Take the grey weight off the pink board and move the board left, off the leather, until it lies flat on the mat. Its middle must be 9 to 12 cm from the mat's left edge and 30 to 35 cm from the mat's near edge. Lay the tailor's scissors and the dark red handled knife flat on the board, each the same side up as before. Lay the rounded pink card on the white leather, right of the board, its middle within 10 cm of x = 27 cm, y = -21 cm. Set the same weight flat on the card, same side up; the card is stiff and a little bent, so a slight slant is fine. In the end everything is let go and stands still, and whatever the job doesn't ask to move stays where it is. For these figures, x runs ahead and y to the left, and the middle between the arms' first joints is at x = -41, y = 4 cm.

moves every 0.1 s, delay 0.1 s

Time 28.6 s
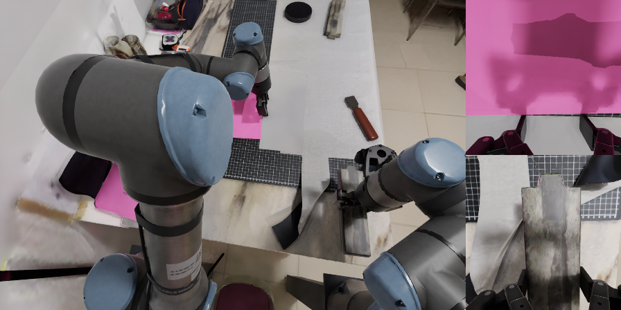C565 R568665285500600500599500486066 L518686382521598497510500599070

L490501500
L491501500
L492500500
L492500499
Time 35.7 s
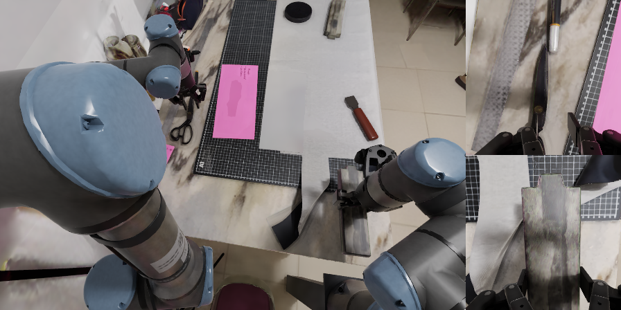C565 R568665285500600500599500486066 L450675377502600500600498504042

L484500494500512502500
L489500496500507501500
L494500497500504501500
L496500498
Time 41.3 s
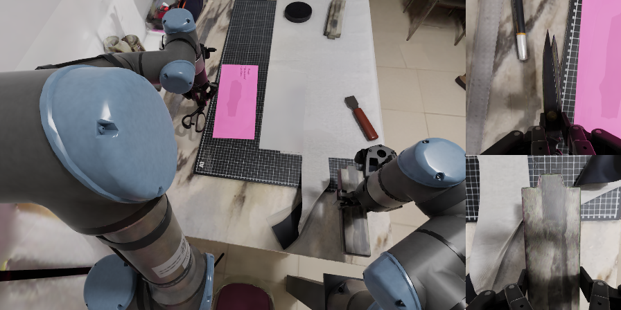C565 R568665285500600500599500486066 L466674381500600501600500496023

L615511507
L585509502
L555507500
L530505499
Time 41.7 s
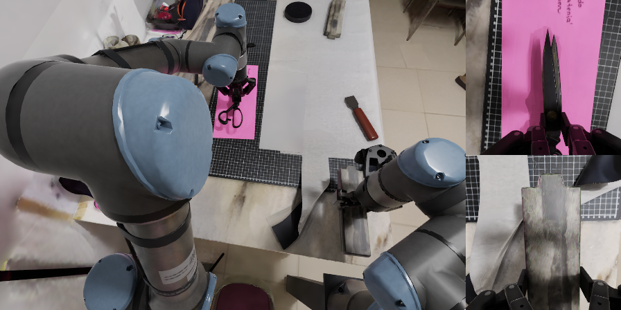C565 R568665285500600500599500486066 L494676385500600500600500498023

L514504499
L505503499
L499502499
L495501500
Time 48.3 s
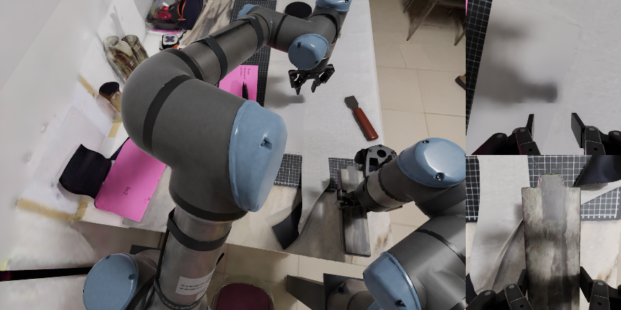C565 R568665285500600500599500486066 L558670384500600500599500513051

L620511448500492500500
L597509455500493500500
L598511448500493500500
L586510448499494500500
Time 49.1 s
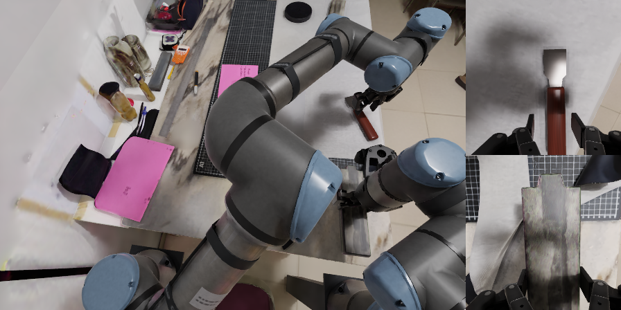C565 R568665285500600500599500486066 L599673365500600500597500523051

L507504494
L503503497
L501503498
L500502499
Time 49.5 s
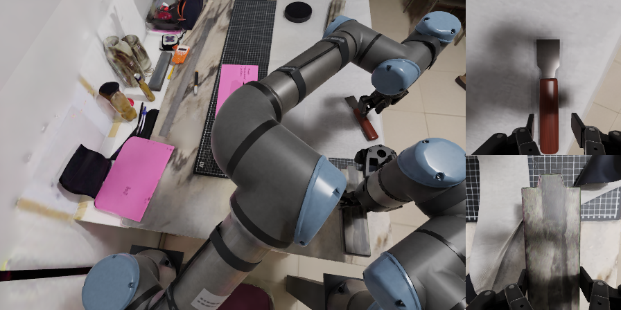C565 R568665285500600500599500486066 L601673363500600500597500524051

hold
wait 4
L499506499
L499511497
L498517495
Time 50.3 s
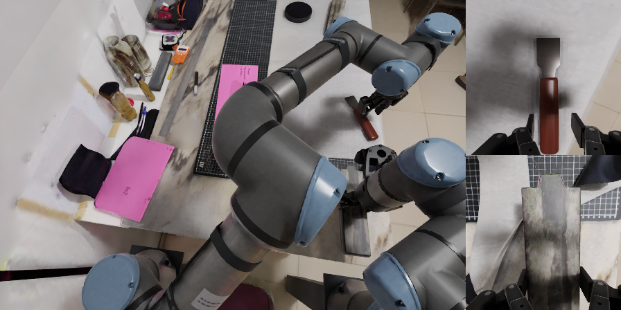C565 R568665285500600500599500486066 L601674362499600500597501524051

L498520494
L498522493
L499517494
L499515495
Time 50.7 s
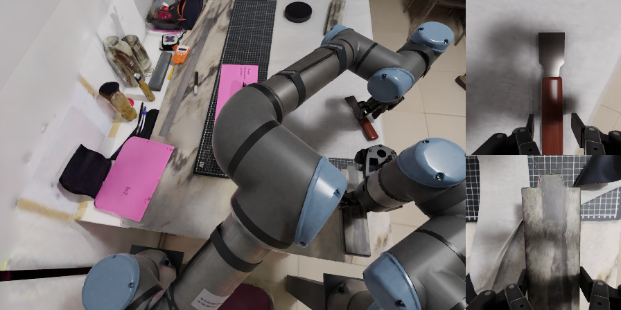C565 R568665285500600500599500486066 L601680361499600499597501524051

L500515497
L500513498
L501511499
L501509499
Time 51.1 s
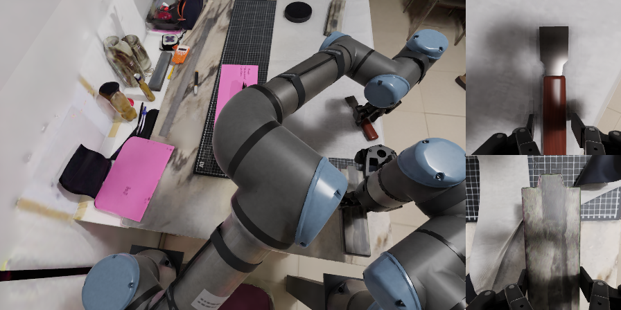C565 R568665285500600500599500486066 L601682360500600500597501524051

L500506499
L500504499500500500460
L500502499500500500460
L500501500500500500460
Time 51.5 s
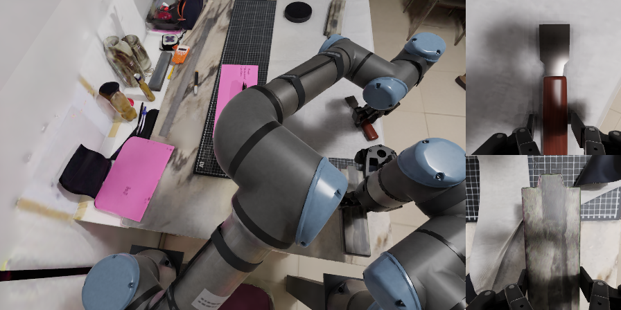C565 R568665285500600500599500486066 L601684360500600500597501524051

L500501500
L500500500500500500460
L500500500500500500469
L500500500500500500469
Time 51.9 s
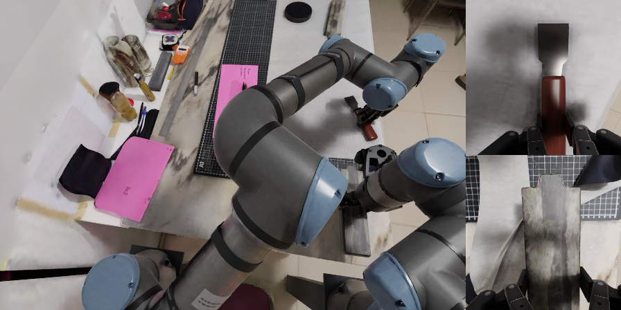C565 R568665285500600500599500486066 L601684360500600500597500524031

L500500500500500500469
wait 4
L500498500
L500496500
L500489500
L500482500
L500472500
L501463501
L501463501
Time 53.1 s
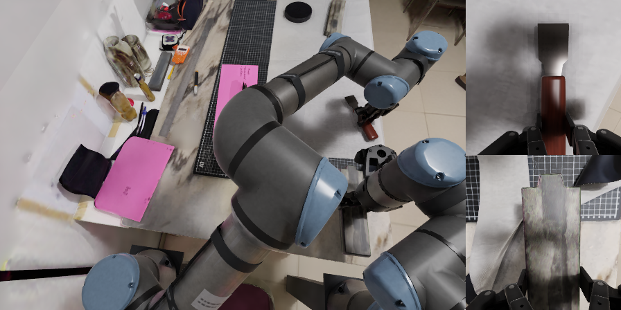C565 R568665285500600500599500486066 L600681360499600499597501524031

L501466501
L501474501
L501482501
L501488501
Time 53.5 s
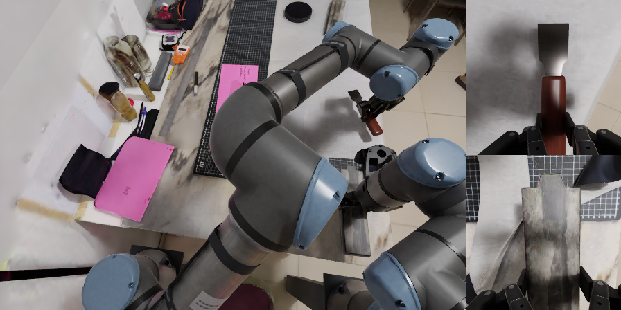C565 R568665285500600500599500486066 L600674360499600499597501524031

L501491501
L501493501
L501494500
L501496500
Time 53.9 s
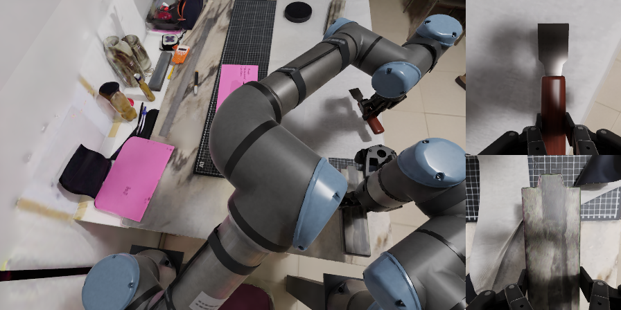C565 R568665285500600500599500486066 L601673360499600500597501524031

hold
hold
hold
hold
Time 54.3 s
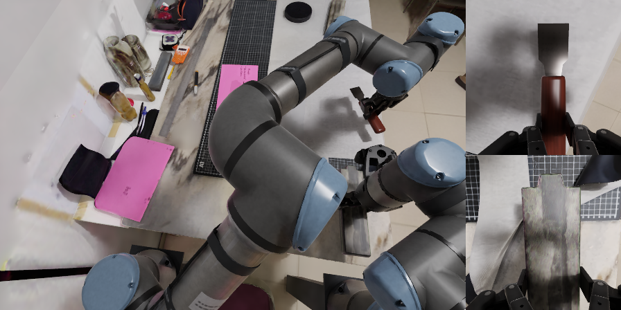C565 R568665285500600500599500486066 L601672360500600500597500524031

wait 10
L495501504
L482501516500501500490
L461501534500503500490
L435500555500506500490
L407498572501508499490
L381499583501511499490
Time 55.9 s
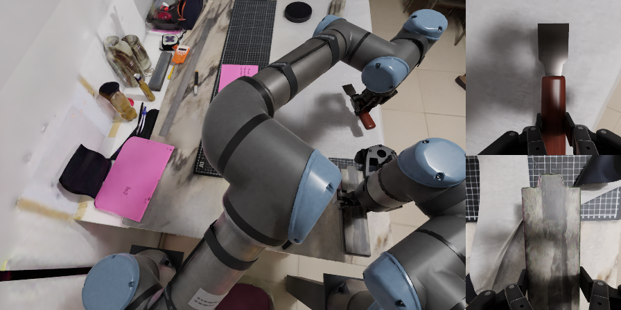C565 R568665285500600500599500486066 L593673367499600499598501522031

L400498566501509499490
L383499567500510500490
L368500564500511500490
L392500550500509500490
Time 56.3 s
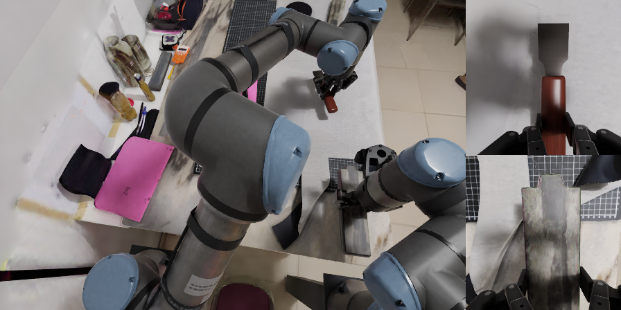C565 R568665285500600500599500486066 L563674386500600500599500513031

L373501548500510500490
L361502542501511500490
L387501531501509500490
L376502526501510500490
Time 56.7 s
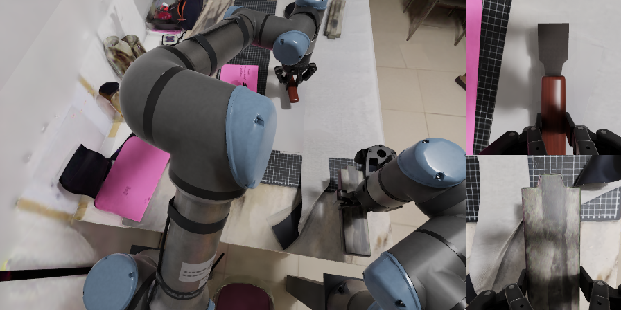C565 R568665285500600500599500486066 L532675397500600499600500504031

L373503519501510500490
L400502513500508500490
L397502507500508500490
L404502502500507500490
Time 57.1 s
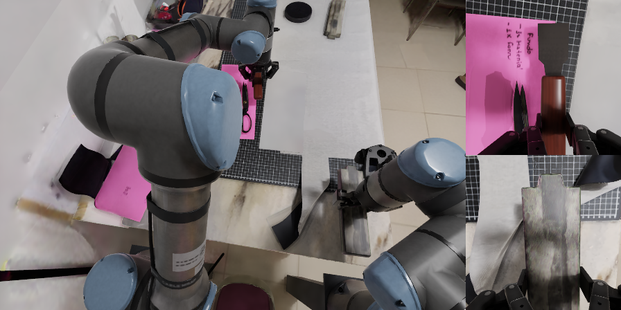C565 R568665285500600500599500486066 L506676401499600500600501497031

L412502499500507499490
L429501497501506499490
L452500497501504499490
L472499498
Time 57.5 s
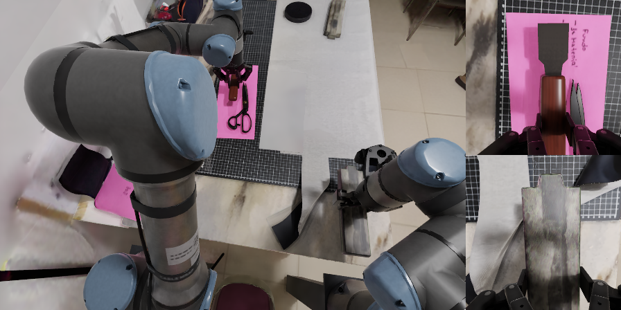C565 R568665285500600500599500486066 L486677401500600500600500491031

L485498499
L493498500
L497498501
L499498501
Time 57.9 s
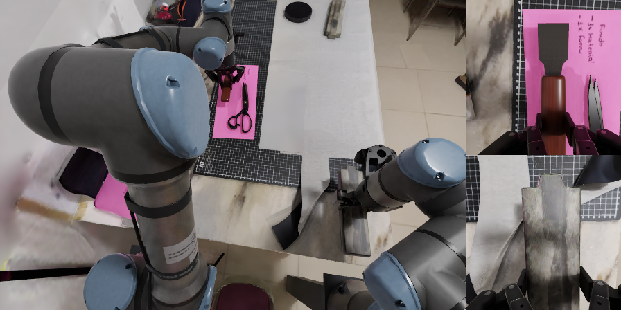C565 R568665285500600500599500486066 L482677400500600500600500490031

L500498501
hold
hold
hold
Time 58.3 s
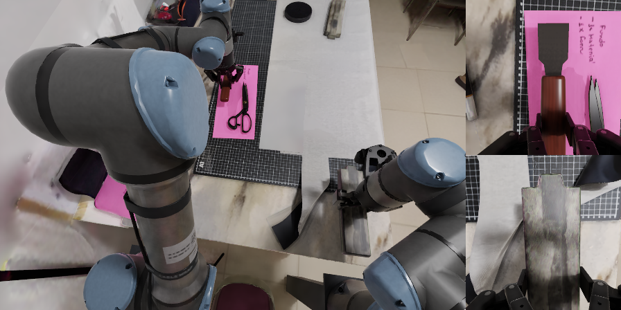C565 R568665285500600500599500486066 L482676401500600501600500490031

hold
L501506500
L501512500
L501518500
L500520500
L500521499
L500519499
L500516499
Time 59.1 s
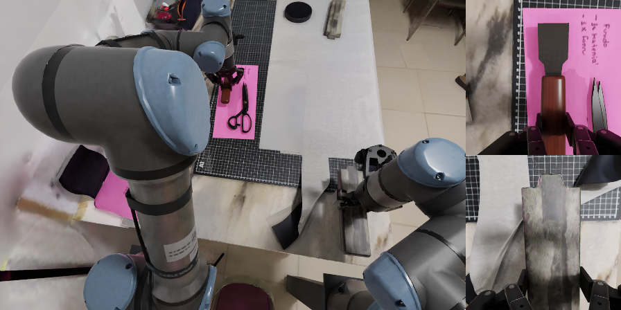C565 R568665285500600500599500486066 L482680401500600501600500490031

L500513498
L500510498
L500507498
L500505499499500501520
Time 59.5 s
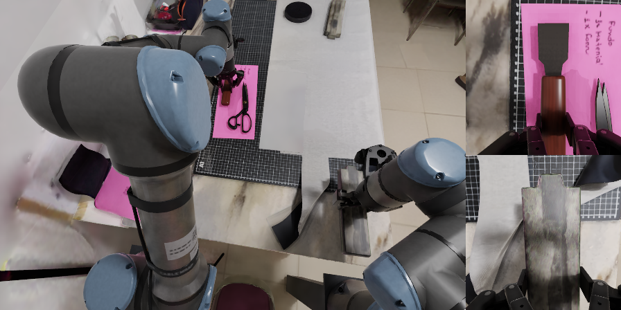C565 R568665285500600500599500486066 L482683401500600501600500490031

L500504499499500501520
L500503499499500501520
L500502499500500500520
L500501500500500500519
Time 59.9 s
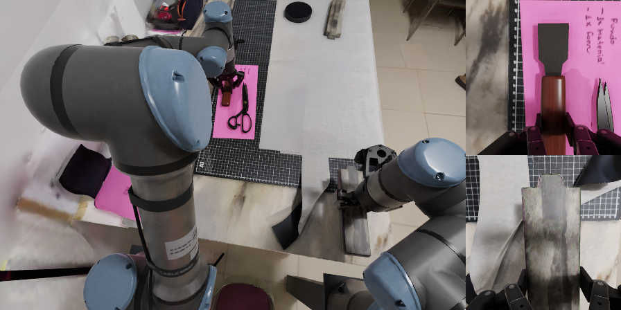C565 R568665285500600500599500486066 L482684401500600500600500490046

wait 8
L499496500
L499493500
L499483500
L500474500
